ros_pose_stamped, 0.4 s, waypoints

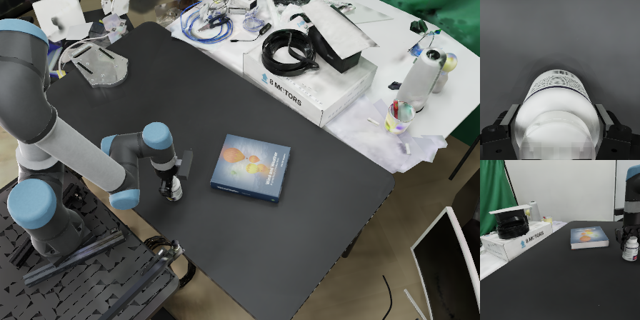R 349 -110 59, 0 0 -100, -83 -55 0, 53. Camera -21 -758 1310, 40 37 -84, 67 -74 -1
pose: {position: {x: 0.3495, y: -0.1097, z: 0.0588}, orientation: {x: 0.882, y: -0.472, z: -0.001, w: 0.000}}
gripper: {position: 0.0527}

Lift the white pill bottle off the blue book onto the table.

pose: {position: {x: 0.3495, y: -0.1093, z: 0.0593}, orientation: {x: 0.883, y: -0.470, z: 0.000, w: 0.000}}
gripper: {position: 0.0724}
